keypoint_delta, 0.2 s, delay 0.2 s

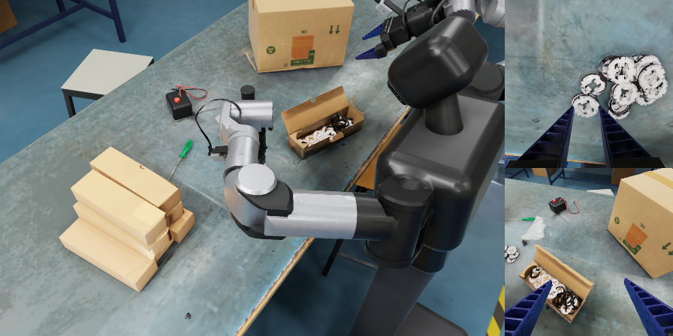R 327 709 1105, -75 59 31, 35 -4 93, 103. L -1 944 750, 0 100 0, 39 0 92, 37. Camera 984, 0 75 66, 100 0 0

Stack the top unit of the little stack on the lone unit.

L509500488491500498510500501
